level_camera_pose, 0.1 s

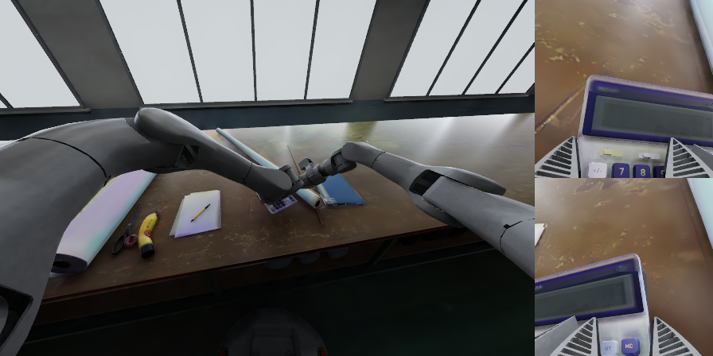R 97 545 623, -59 75 30, 77 42 48, 49. L 10 544 573, -15 79 59, 81 -25 53, 83. Base. Camera 639, 0 59 81, 100 0 0
R524636406441575530577542548049 L502636393485579559581475553083 B500500500

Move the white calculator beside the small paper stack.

R524636406441575530577542548048 L502636393485579559581475553082 B501510503
